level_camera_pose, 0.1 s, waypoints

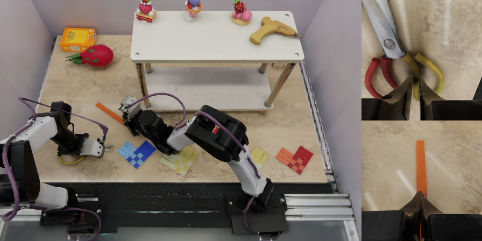R -200 903 472, -77 26 58, 60 1 80, 0. L -376 938 350, 15 99 -1, -11 0 -99, 9. Camera 956, 1 89 46, 100 -1 0
R450726368423526558560501580000 L406735338515599499489500401009

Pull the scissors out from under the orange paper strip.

R450727367423528558560501580000 L408735337517598498489500401000
